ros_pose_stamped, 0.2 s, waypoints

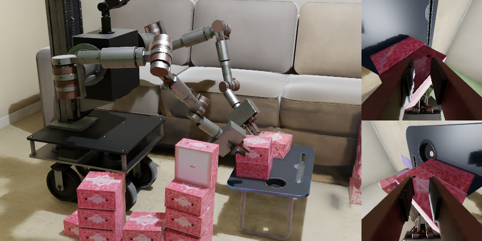R 632 -84 398, 68 42 -60, -67 2 -74, 20. L 631 141 401, 66 -45 -59, 66 -2 75, 20. Camera 944 -1739 1142, -32 88 -34, 94 34 0
right_pose: {position: {x: 0.6322, y: -0.0843, z: 0.3980}, orientation: {x: -0.686, y: 0.575, z: -0.140, w: 0.423}}
right_gripper: {position: 0.0204}
left_pose: {position: {x: 0.6308, y: 0.1409, z: 0.4009}, orientation: {x: 0.700, y: 0.553, z: 0.135, w: 0.431}}
left_gripper: {position: 0.0203}

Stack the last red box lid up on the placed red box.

right_pose: {position: {x: 0.5869, y: -0.0957, z: 0.4659}, orientation: {x: -0.686, y: 0.576, z: -0.142, w: 0.422}}
right_gripper: {position: 0.0435}
left_pose: {position: {x: 0.5819, y: 0.1571, z: 0.4659}, orientation: {x: 0.702, y: 0.556, z: 0.136, w: 0.424}}
left_gripper: {position: 0.0425}
